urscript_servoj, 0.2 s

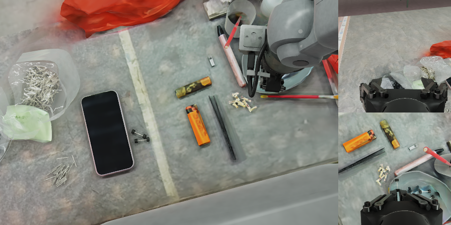R joints 52 59 -142 114 87 -19 1, 320 -265 49, 0 1 -100, 94 -35 0, 7. L joints 117 -70 -71 -136 -24 34 31, 291 331 220, 77 -21 -60, -25 -97 2, 89. Camera 110 -20 1092, 19 -5 -98, -26 -97 0
servoj([0.9146, 1.0285, -2.4846, 1.9856, 1.5248, -0.3298, 0.0189]) # right
rq_move(234) # right
servoj([2.0390, -1.2188, -1.2446, -2.3716, -0.4176, 0.5988, 0.5407]) # left
rq_move(0) # left

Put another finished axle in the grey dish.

servoj([0.9193, 1.0186, -2.5183, 1.9539, 1.4759, -0.3072, -0.0252]) # right
rq_move(255) # right
